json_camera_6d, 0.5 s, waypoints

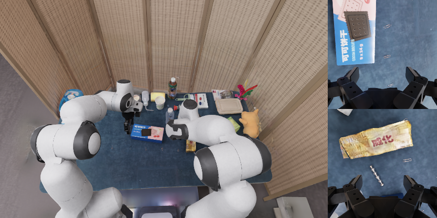R 113 146 1202, -4 52 85, -35 79 -50, 76. L -208 121 1193, 0 81 59, -9 59 -80, 85. Camera 1199, 2 -56 -83
{"right": {"position": [0.113, 0.146, 1.202], "rotation": [0.935, 0.322, -0.150, -0.353, 0.792, -0.499], "gripper": 0.076}, "left": {"position": [-0.208, 0.121, 1.193], "rotation": [0.996, 0.055, -0.076, -0.093, 0.587, -0.804], "gripper": 0.085}}

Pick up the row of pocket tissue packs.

{"right": {"position": [0.193, 0.171, 1.172], "rotation": [0.875, 0.427, -0.228, -0.479, 0.699, -0.531], "gripper": 0.085}, "left": {"position": [-0.206, 0.141, 1.141], "rotation": [0.999, 0.033, -0.035, -0.048, 0.608, -0.793], "gripper": 0.085}}
